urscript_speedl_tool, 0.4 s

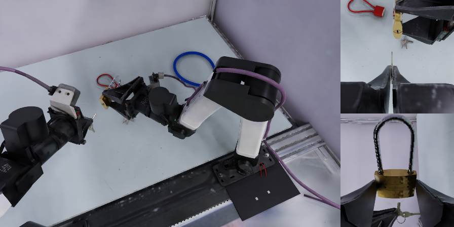R -193 542 384, -84 3 55, 3 100 -2, 57. L -242 528 298, 28 42 86, 95 0 -31, 1. Camera 700, -1 86 51, 100 1 0

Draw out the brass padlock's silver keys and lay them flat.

speedl(in_tool([0.000, 0.000, 0.000, 0.00, 0.00, 0.00]), a=5) # right
rq_move(208) # right
speedl(in_tool([-0.099, -0.055, -0.060, -0.11, -0.67, -0.01]), a=5) # left
rq_move(255) # left
